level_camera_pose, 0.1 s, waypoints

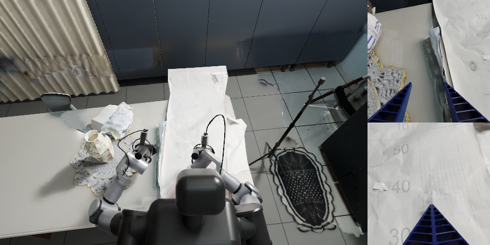R 98 1277 624, 9 74 67, 99 -1 -12, 2. L -232 1208 625, 11 67 73, 99 0 -15, 60. Camera 1323, -2 84 54, 100 3 0
R524819406509574567599499488002 L442802406511567573599500485060

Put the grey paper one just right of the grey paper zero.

R516818409507573568599500489000
